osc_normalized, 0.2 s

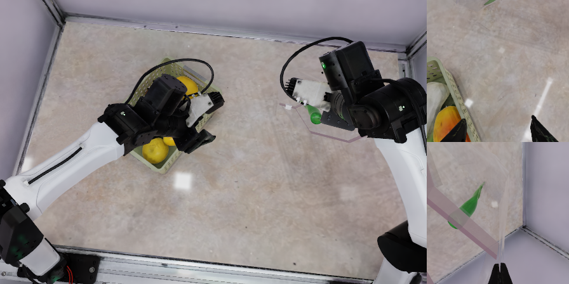R 408 -216 298, 54 -12 -83, 82 -14 56, 1. L 356 59 170, 26 -61 -75, -84 -52 14, 61. Camera 71 20 920, 32 2 -95, 10 -100 1

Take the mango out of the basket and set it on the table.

[0.000, 0.000, -0.002, 0.000, 0.000, 0.000, 1.00, 0.044, 0.067, -0.016, 0.081, 0.157, 0.137, -0.30]
